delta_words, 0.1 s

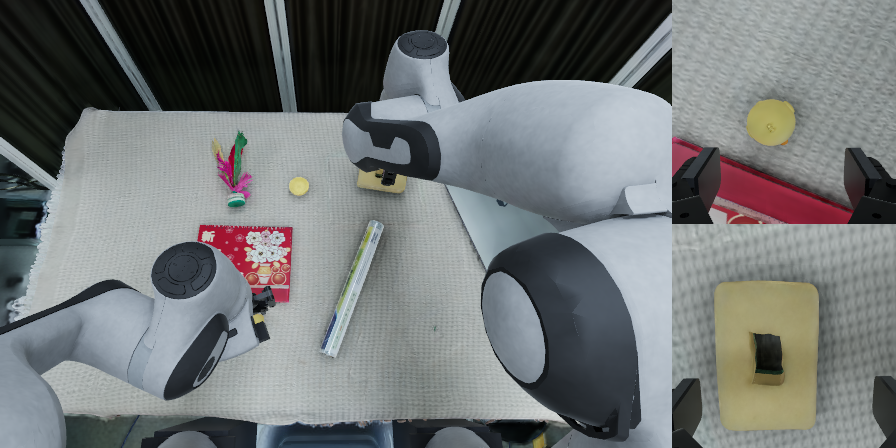R 124 749 436, -1 100 -1, -16 -1 -99, 85. L -162 756 113, 0 100 0, -93 0 -38, 62. Camera 849, 1 93 37, 100 -1 0

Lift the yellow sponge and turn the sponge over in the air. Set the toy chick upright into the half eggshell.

R left 2 down 4 away 6 tipaway 0 L right 2 down 5 cw 1 open 1
